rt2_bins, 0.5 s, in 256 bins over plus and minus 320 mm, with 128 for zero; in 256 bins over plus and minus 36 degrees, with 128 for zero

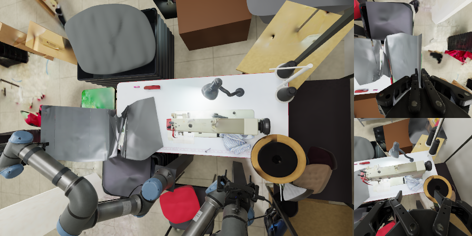R 266 -191 415, 47 -1 -88, -2 -100 0, 87. L 178 923 379, -1 11 -99, -14 98 11, 5. Camera 484 -134 1175, -3 29 -96, 14 -95 -29

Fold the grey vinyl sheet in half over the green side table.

0 128 128 128 128 128 128 0 129 130 139 138 129 128 254
